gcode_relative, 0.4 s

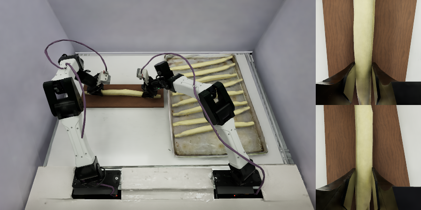R 434 116 42, 8 85 -53, 99 -10 -1, 27. L 445 340 41, 4 -61 -79, -100 -5 -2, 27. Camera -109 45 859, 50 -1 -87, -1 -100 1

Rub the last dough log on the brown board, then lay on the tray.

T1 G91 G1 X17.7 Y-1.2 Z3.8 A0.2 B-0.3 C0.0 S12.4
T2 G91 G1 X18.2 Y-1.2 Z-1.0 A0.0 B0.0 C0.0 S12.1
